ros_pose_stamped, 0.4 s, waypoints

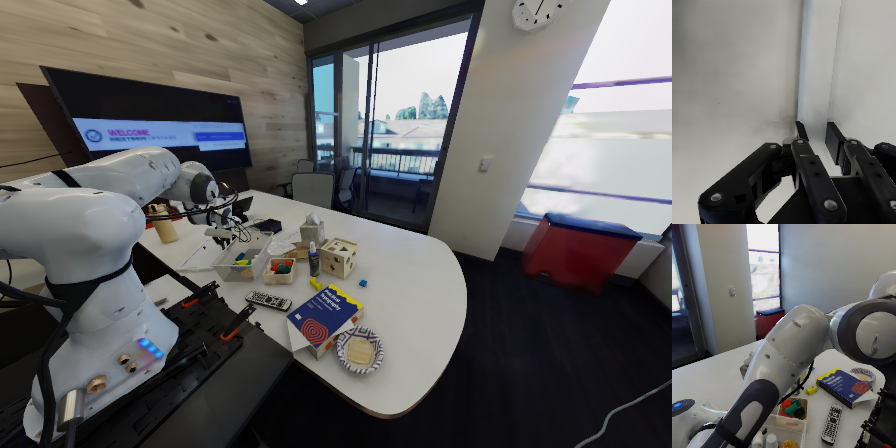R 500 544 19, -9 18 -98, -57 80 20, 24. Camera -1 -538 660, 78 45 -44, 50 -87 -1
pose: {position: {x: 0.5001, y: 0.5444, z: 0.0190}, orientation: {x: 0.301, y: -0.948, z: -0.101, w: 0.014}}
gripper: {position: 0.0235}

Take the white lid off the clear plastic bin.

pose: {position: {x: 0.5033, y: 0.5449, z: 0.0235}, orientation: {x: 0.300, y: -0.948, z: -0.101, w: 0.011}}
gripper: {position: 0.0000}
